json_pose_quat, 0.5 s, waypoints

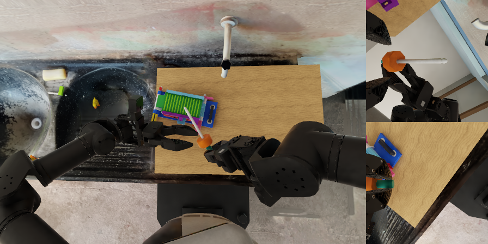R 276 -31 186, 6 37 -93, -59 76 27, 16. L 310 24 185, -13 -97 19, -55 23 80, 59. Camera 281 -5 890, 12 9 -99, 1 -100 -9
{"right": {"position": [0.276, -0.031, 0.186], "rotation": [0.088, -0.299, 0.935, 0.170], "gripper": 0.016}, "left": {"position": [0.310, 0.024, 0.185], "rotation": [0.749, 0.591, -0.234, 0.185], "gripper": 0.059}}

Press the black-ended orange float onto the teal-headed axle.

{"right": {"gripper": 0.000}, "left": {"position": [0.322, 0.058, 0.194], "rotation": [0.704, 0.554, -0.377, 0.236], "gripper": 0.060}}
